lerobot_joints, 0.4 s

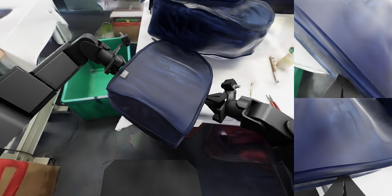R joints 8 38 11 -112 -35 25 30, 457 -178 56, 62 64 -46, 72 -69 2, 0. L joints 43 -30 -46 74 80 -44 -73, 557 94 75, -11 -71 -70, -90 -22 37, 0. Torso joints 100. Base. Camera 216 24 470, 51 0 -86, 0 -100 0
{"right_j1.pos": 8.3, "right_j2.pos": 38.1, "right_j3.pos": 10.7, "right_j4.pos": -112.4, "right_j5.pos": -35.2, "right_j6.pos": 24.7, "right_j7.pos": 30.5, "right_grip.pos": 0, "left_j1.pos": 42.5, "left_j2.pos": -30.2, "left_j3.pos": -45.9, "left_j4.pos": 73.8, "left_j5.pos": 79.9, "left_j6.pos": -44.1, "left_j7.pos": -72.9, "left_grip.pos": 0, "t1.pos": 100.0, "forward.pos": 0.0, "left.pos": 0.0, "turn_left.pos": 0.0}

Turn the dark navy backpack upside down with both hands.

{"right_j1.pos": 13.4, "right_j2.pos": 33.1, "right_j3.pos": 10.1, "right_j4.pos": -117.6, "right_j5.pos": -28.9, "right_j6.pos": 18.5, "right_j7.pos": 31.6, "right_grip.pos": 0, "left_j1.pos": 50.2, "left_j2.pos": -26.8, "left_j3.pos": -53.7, "left_j4.pos": 60.6, "left_j5.pos": 83.4, "left_j6.pos": -54.8, "left_j7.pos": -72.5, "left_grip.pos": 0, "t1.pos": 100.0, "forward.pos": 0.0, "left.pos": 0.0, "turn_left.pos": 0.0}
